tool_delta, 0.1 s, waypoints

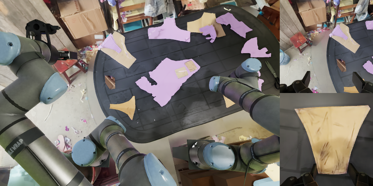R 555 1005 382, 6 100 1, -89 6 -44, 67. L -316 588 359, 0 89 46, 100 1 0, 87. Camera 1026, 0 95 32, 100 0 0

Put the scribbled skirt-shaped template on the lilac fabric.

R501499473500500499495 L500500500500500500501
